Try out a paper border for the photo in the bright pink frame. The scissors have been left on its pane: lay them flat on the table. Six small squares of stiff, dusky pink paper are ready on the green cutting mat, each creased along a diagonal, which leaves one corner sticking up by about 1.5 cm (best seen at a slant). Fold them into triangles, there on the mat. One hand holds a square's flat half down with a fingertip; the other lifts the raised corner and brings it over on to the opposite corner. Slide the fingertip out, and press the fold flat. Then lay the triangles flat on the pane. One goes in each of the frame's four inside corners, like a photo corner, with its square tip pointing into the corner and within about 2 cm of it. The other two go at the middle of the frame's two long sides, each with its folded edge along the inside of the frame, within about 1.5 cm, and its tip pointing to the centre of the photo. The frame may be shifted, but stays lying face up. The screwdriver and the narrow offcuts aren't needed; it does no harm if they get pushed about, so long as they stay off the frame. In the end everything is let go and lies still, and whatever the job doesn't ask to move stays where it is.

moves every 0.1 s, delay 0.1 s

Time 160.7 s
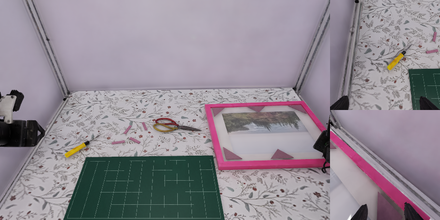C540 R639643375558550564572505431047 L402610361503572569600499496084

R451456521492470500515
R434454511486461500525
R426457499481456500517
R425472481476456500518
R427485468473457499508
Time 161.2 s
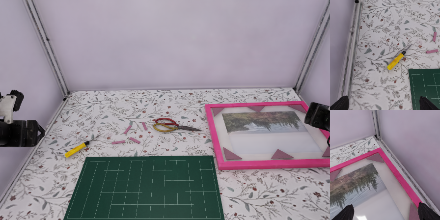C540 R619616382530549582593504464080 L402610361503572569600499496084

R435498459473461499505
R443503456475465499500
R455506459479472500500
R463506464482477500500
R473507472486482500500
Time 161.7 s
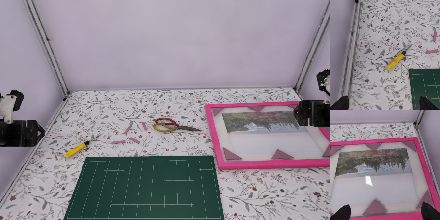C540 R603609371502564577600500497084 L402610361503572569600499496084

R479506479489486500500
R486506486492490500500
R490505492495493500500
R492503496497495500500
R493502498498496499500
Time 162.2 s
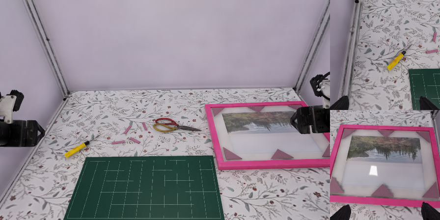C540 R598610364494571571600501508084 L402610361503572569600499496084

R494502498498496499500
R494502499498496499500
R496501499498497500500
R497501500
R498501501
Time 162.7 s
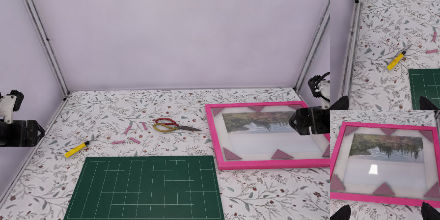C540 R597610364492571570599500511084 L402610361503572569600499496084

R499502501
R499501500
hold
hold
hold
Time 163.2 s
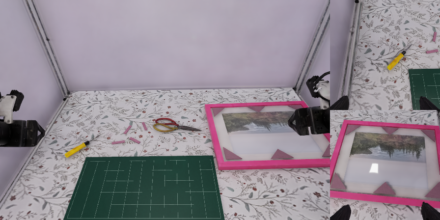C540 R597610364491572569599501512084 L402610361503572569600499496084

hold
hold
hold
hold
hold
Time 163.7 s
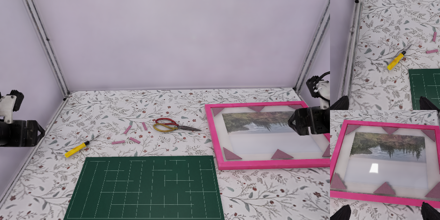C540 R597610364491572569599501512084 L402610361503572569600499496084

hold
hold
hold
hold
hold
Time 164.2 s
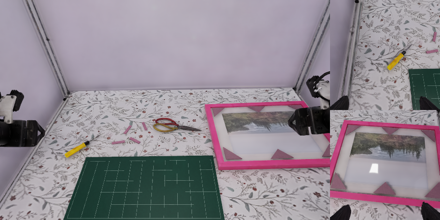C540 R597610364491572569599501512084 L402610361503572569600499496084

done
